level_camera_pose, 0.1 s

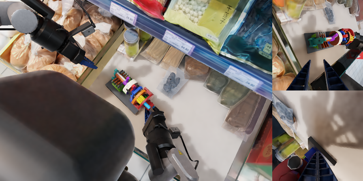R 44 852 213, -18 57 80, -38 71 -59, 0. L -163 719 352, 60 79 -14, 49 -50 -72, 30. Camera 886, 0 94 33, 100 0 0
R511713303482557580462571441000 L459680338560579486549450428030

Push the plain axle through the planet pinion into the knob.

R510713305482557580462571441000 L459680338560579487549450428029
